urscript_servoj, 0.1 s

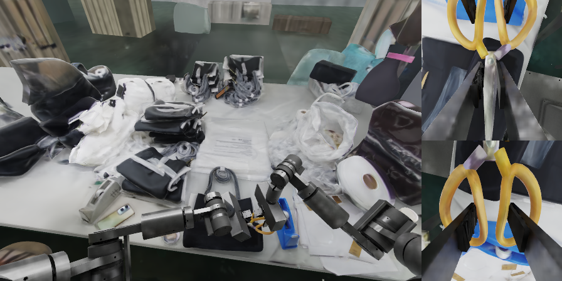R joints 133 -71 -128 -78 33 109 -56, 462 -229 127, 0 0 -100, 97 23 0, 35. L joints 47 109 -22 -42 -32 55 2, 443 -155 126, 12 -49 -87, -97 -23 0, 15. Torso joints 170. Base. Camera 60 -2 966, 73 0 -68, 0 -100 0
servoj([2.3165, -1.2349, -2.2321, -1.3670, 0.5815, 1.9055, -0.9846]) # right
rq_move(163) # right
servoj([0.8246, 1.9043, -0.3843, -0.7258, -0.5666, 0.9674, 0.0303]) # left
rq_move(216) # left
set_torso([0.170])
set_base([0.000, 0.000, 0.0000])

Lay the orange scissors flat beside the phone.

rq_move(176) # right
rq_move(255) # left
set_base([0.000, 0.000, -0.0002])
